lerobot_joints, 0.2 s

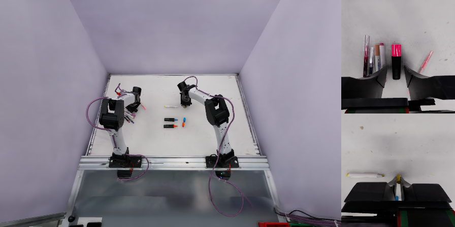R joints 28 128 98 -42 9 27, 417 -89 23, 33 0 -94, 0 -100 0, 12. L joints -8 114 71 -31 -32 -61, 398 312 18, 30 50 -82, 84 -54 -2, 51. Camera -170 9 975, 48 1 -88, 0 -100 -1
{"right_j1.pos": 28.4, "right_j2.pos": 128.1, "right_j3.pos": 98.0, "right_j4.pos": -42.0, "right_j5.pos": 9.3, "right_j6.pos": 27.0, "right_grip.pos": 13, "left_j1.pos": -7.9, "left_j2.pos": 113.7, "left_j3.pos": 70.7, "left_j4.pos": -31.1, "left_j5.pos": -32.2, "left_j6.pos": -60.9, "left_grip.pos": 57}

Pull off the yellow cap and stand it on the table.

{"right_j1.pos": 28.4, "right_j2.pos": 128.1, "right_j3.pos": 98.0, "right_j4.pos": -42.0, "right_j5.pos": 9.3, "right_j6.pos": 27.0, "right_grip.pos": 0, "left_j1.pos": -7.9, "left_j2.pos": 113.9, "left_j3.pos": 70.9, "left_j4.pos": -31.2, "left_j5.pos": -31.6, "left_j6.pos": -60.6, "left_grip.pos": 17}
